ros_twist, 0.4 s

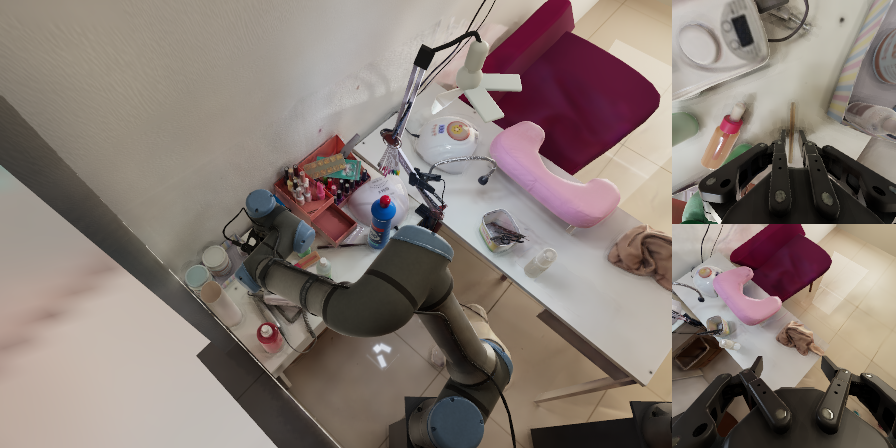R 379 -365 417, 47 0 -89, -1 -100 0, 87. L 504 770 16, 0 0 -100, 41 91 0, 22. Camera -54 558 1281, 46 2 -89, 2 -100 -1

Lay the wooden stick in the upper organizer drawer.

right_twist: {linear: {x: 0.000, y: 0.000, z: 0.000}, angular: {x: 0.00, y: 0.00, z: 0.00}}
right_gripper: {position: 0.087}
left_twist: {linear: {x: -0.001, y: 0.001, z: -0.005}, angular: {x: 0.00, y: 0.00, z: 0.00}}
left_gripper: {position: 0.022}
